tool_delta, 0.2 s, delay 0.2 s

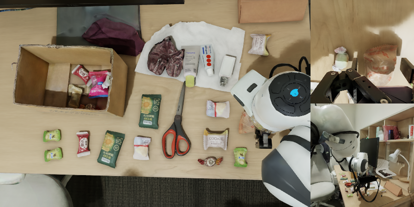R 133 844 96, 0 100 -1, -3 -1 -100, 70. Camera 868, -15 97 17, 99 15 0

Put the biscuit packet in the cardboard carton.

R494501509501499502501
